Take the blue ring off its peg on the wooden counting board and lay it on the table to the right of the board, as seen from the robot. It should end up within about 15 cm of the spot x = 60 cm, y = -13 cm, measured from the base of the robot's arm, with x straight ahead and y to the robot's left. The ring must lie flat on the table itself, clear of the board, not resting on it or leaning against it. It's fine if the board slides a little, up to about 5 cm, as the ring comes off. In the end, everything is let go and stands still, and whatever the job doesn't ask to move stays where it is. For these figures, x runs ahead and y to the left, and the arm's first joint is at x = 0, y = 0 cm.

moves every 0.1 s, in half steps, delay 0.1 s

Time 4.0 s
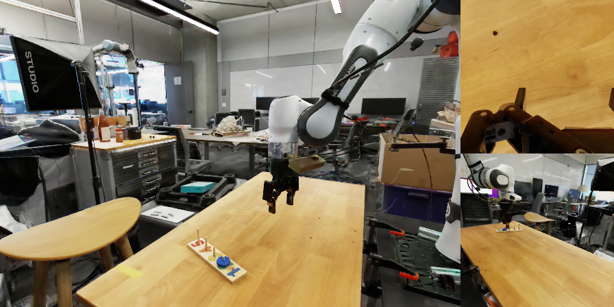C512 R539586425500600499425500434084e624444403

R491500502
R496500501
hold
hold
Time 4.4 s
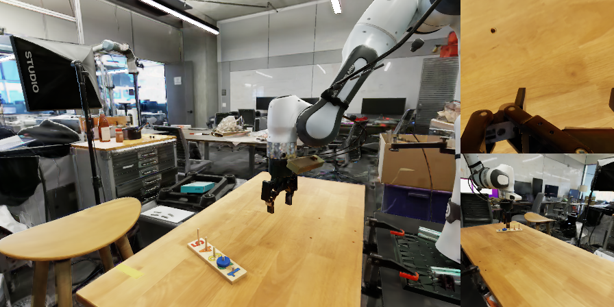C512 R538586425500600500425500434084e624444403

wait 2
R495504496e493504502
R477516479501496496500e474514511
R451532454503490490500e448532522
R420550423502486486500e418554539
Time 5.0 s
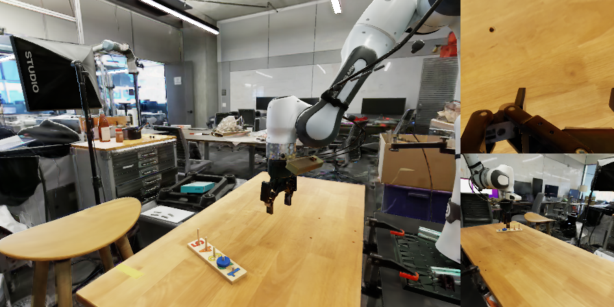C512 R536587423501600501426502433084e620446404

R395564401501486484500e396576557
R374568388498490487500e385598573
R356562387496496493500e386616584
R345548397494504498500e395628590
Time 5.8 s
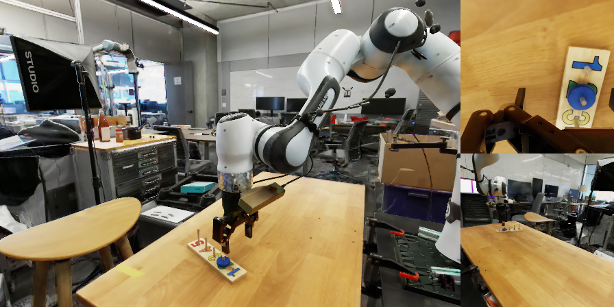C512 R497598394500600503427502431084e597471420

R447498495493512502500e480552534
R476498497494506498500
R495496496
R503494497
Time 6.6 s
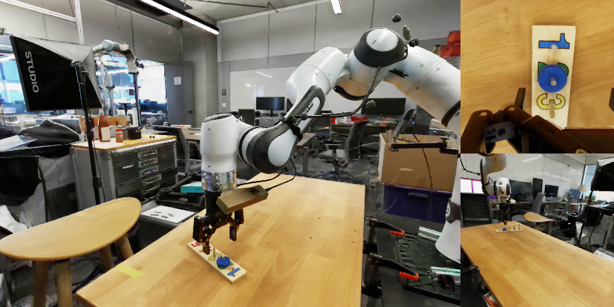C512 R492597393500600500425500434084e594478424

hold
hold
hold
hold
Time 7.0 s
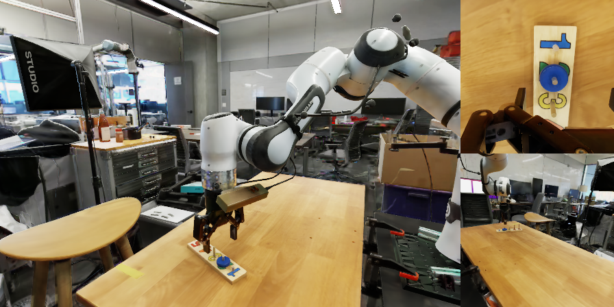C512 R493597393501600500424500434084e594478425

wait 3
R505510506
R507520510
R509534511
R507542512500500500500
R505542510
R500532506
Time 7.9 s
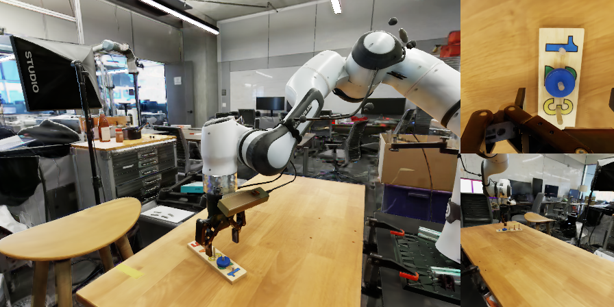C512 R494602394503600499424502435084e594480426

R494526505
R491522504502500507500
R489524503502500507500
R489524501502500507500
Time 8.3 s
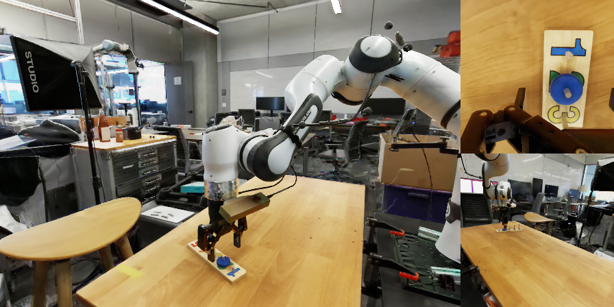C512 R495605395503600499425501434084e593482427

R491522502
R490520499
R490520499
R490516499503502505500
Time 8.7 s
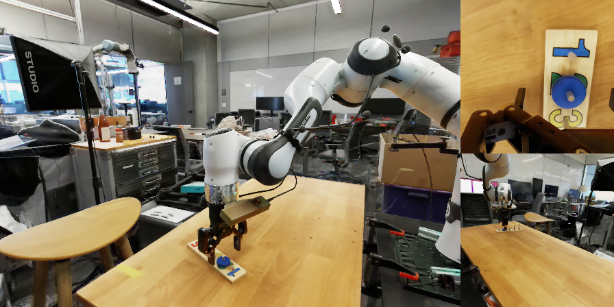C512 R495607395503600499425501434084e592483427

R489512501503502505500
R487508500503502505500
R487506500503502505500
R487506500503502505500
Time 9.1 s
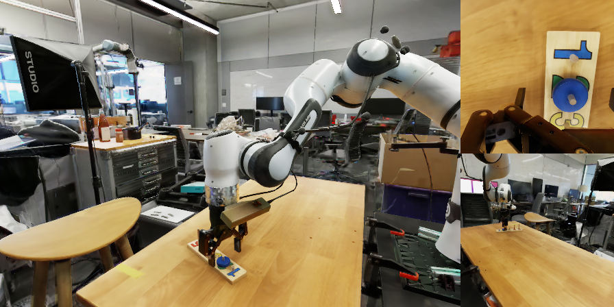C512 R495608395503600498425501434084e592483427

R487506500503502505500
R490506499503502505500
R494504500
R496500501501502502460
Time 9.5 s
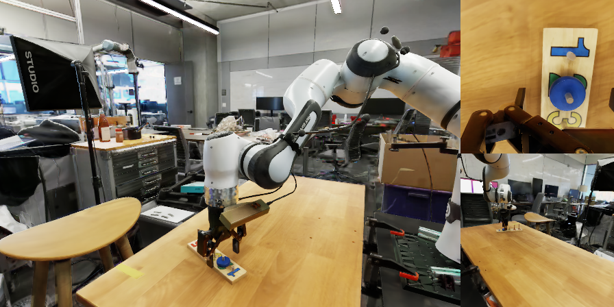C512 R494609395501600499425500434082e592484426

R499498502502502501460
R501496502502500501460
R501498502502500501460
R503498503500500500460
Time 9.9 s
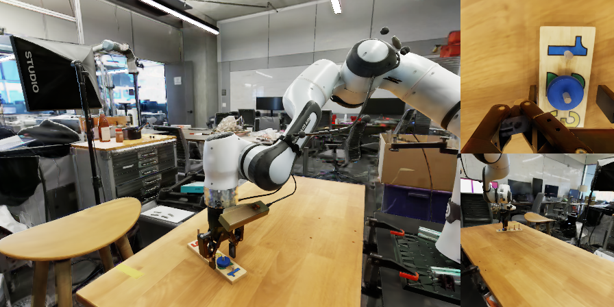C512 R493609395500600500424500435049e591484426

R504498501500500500460
R504498501500500500460
R504498501500500500463
R504498501500500500463
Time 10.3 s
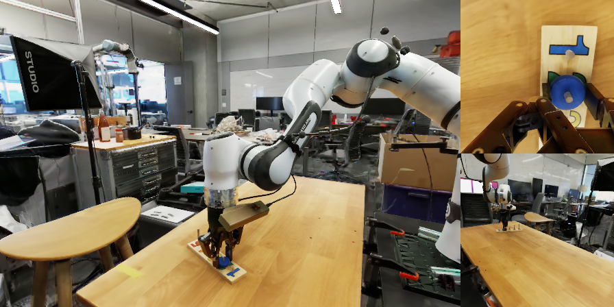C512 R493609395500600500424500435038e591484426

R504498501500500500463
R504498501
R504498501
R504498501
R504498499
R504498499
R504498499
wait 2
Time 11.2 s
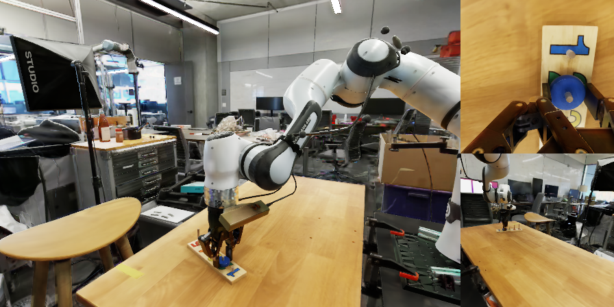C512 R494609395500600500424500435038e592483426

R502484501
R500468500
R501438498
R503412497
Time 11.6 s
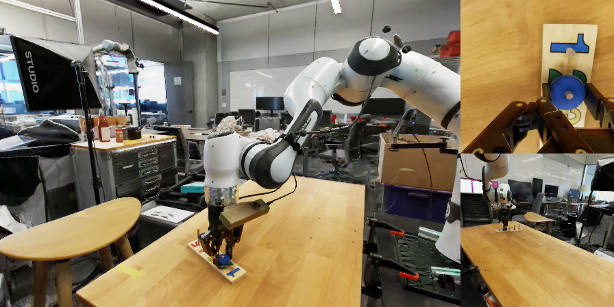C512 R492605395498600501424499435037e593480425

R507426496
R513448498500498494490
R516476496498498493490
R516494494496498493490
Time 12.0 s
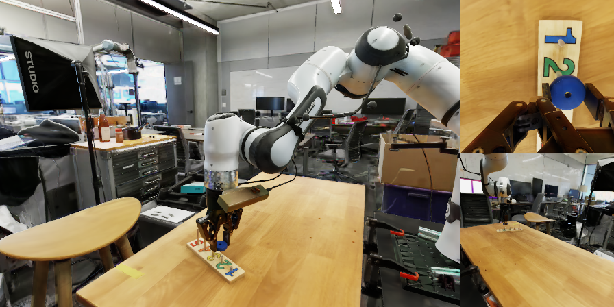C512 R492597396497600502424499435037e595477425

R514500494496498493490
R510500495496498493490
R506498495495498494490
R502496494
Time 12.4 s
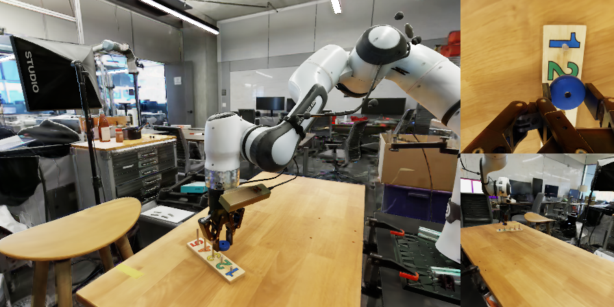C512 R494597395500600501423500436037e596476425

R497498497
R496502499
R494504500
R494504498
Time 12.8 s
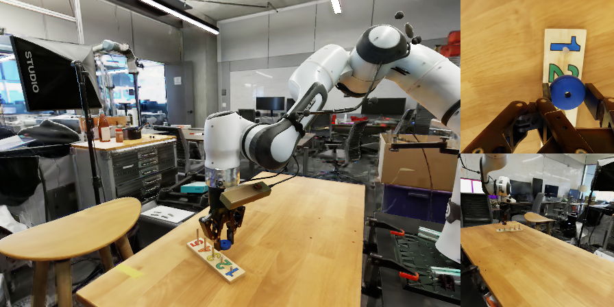C512 R495596395500600500424500435037e596476425

R494504498
R494502498
R494502498
R496500499
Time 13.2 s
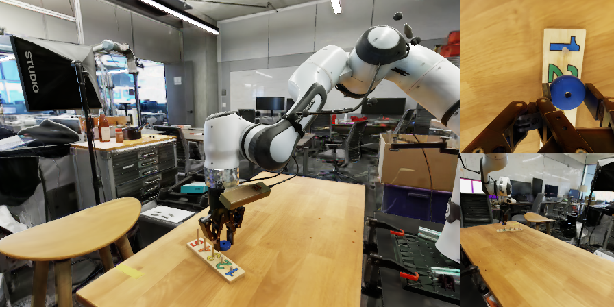C512 R494597395500600499424500435037e596477426

hold
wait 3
R511500520
R520500539
R533500566
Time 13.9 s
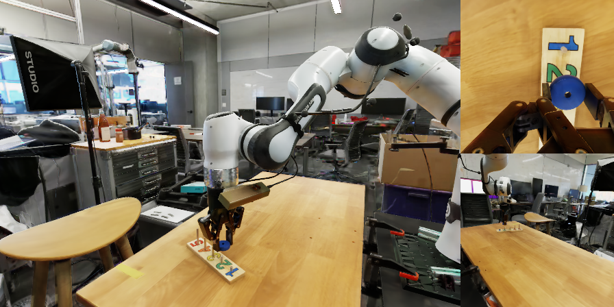C512 R494597396501600499424500435037e596477427

R546500584
R557498591
R561494591
R561490584
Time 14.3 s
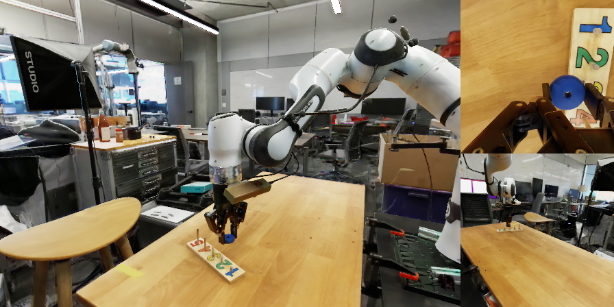C512 R500598411502600499424501435037e601475432

R560488580
R561488578503498505490
R561488578503498505490
R561488578503498505490
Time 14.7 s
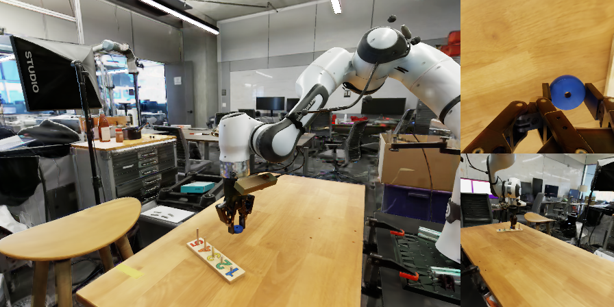C512 R506598422502600499424501435037e606473436

R561488578
R560488580
R559488577
R559488577
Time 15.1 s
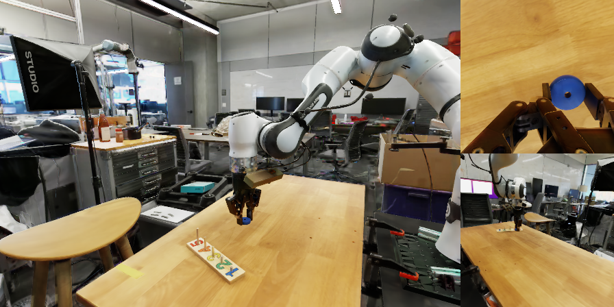C512 R513598437502600499424501435037e613470441

R559490577
R557490575
R557490575
R557490575
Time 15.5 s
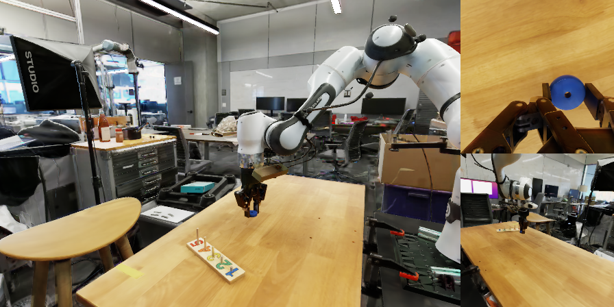C512 R520598450502600499424501435037e619469444

R555490574
R555490574
R555492576
R555492576
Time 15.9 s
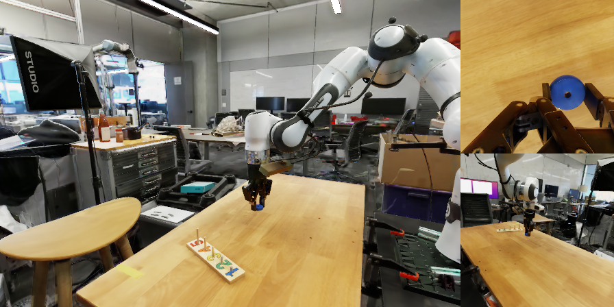C512 R527598462502600499424501435037e625469447

R555494576
R554496578
R552498578
R552500580
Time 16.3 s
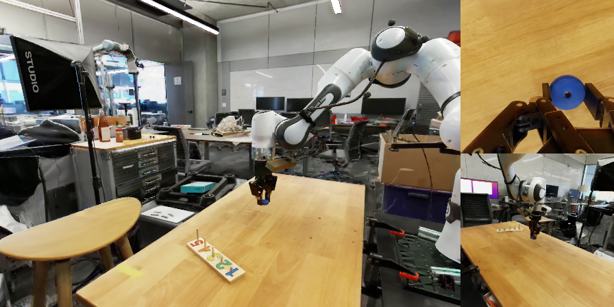C512 R534598473502600498424501435037e629469450

R549502583
R547504582
R541518581
R533528572
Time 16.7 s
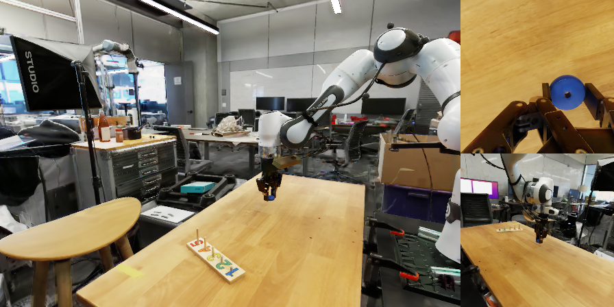C512 R543599487503600499424502435037e634470452

R526536560500500506490
R517536549500500506490
R507538533500500506490
R500538523502500507490
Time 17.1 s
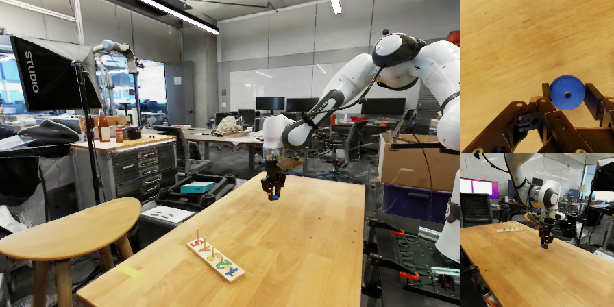C512 R546603493503600498424501435037e635472455

R496536515503498505490
R494532513505498506490
R494528513507498504490
R494522513507498504490
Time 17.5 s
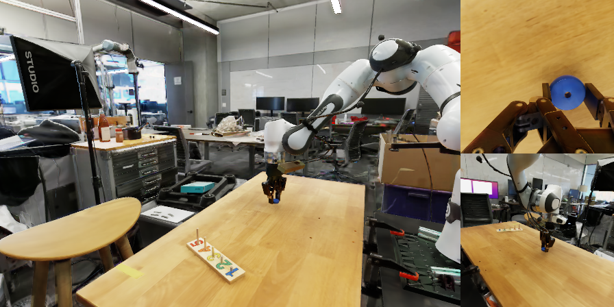C512 R547608493502600497424499435037e635475457

R494520513507498504490
R492520512507498504490
R494522513507498504490
R493520510507500504490
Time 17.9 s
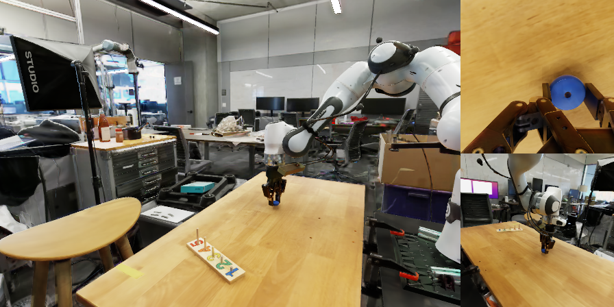C512 R547610494501600497424499435037e635476457

R493516510507500504490
R493510510507500504490
R493506510508500502490
R495504511508500502490
